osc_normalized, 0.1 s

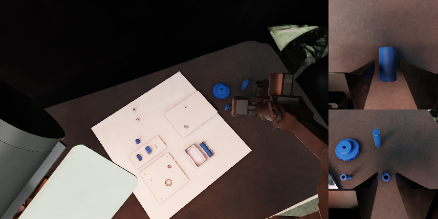R 367 -411 49, 48 -21 -85, -40 -92 0, 32. L 310 333 28, 29 27 -92, 69 -73 1, 47. Camera 151 -6 778, 39 -14 -91, -36 -93 -1

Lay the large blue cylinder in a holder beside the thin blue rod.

[0.000, 0.000, 0.000, 0.000, 0.000, 0.000, 0.26, 0.000, 0.000, 0.000, 0.000, 0.000, 0.000, -0.09]
